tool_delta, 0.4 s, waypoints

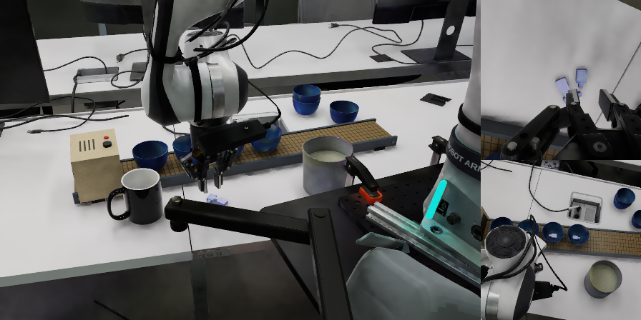R -68 597 830, -1 100 0, -86 -1 -52, 30. Camera 667, 0 54 84, 100 0 0

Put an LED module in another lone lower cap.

R516499537500500501494
